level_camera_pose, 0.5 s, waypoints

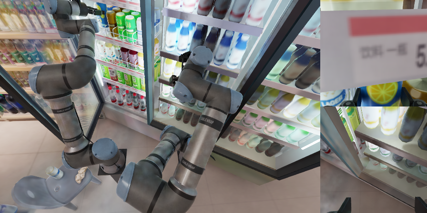R 137 562 604, -5 88 48, 100 3 6, 88. L -388 403 1124, 55 33 76, 81 -1 -58, 59. Camera 1666, 3 78 62, 100 -3 0
R534641401495588548600503506088 L403601531555533576581499442059

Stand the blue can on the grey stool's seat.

L394600511547533582587500450020
